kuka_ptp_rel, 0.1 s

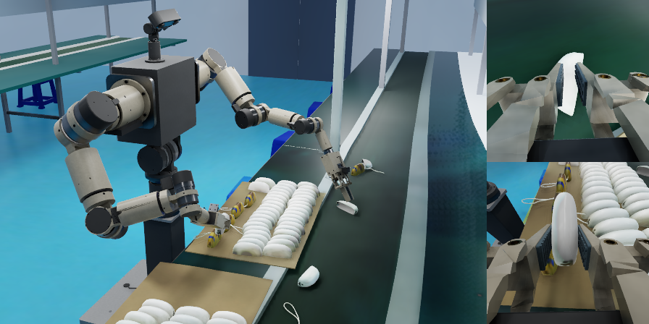R joints 128 -68 62 81 88 -85 114, 344 -242 76, -7 84 -54, 100 9 0, 26. L joints -134 -106 109 -42 -9 51 -4, 682 223 33, 52 -33 -79, -35 -92 15, 13. Camera 948 -1674 861, -32 88 -34, 94 34 0

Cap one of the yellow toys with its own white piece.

R: GRIP(0.0)
L: GRIP(53.9)
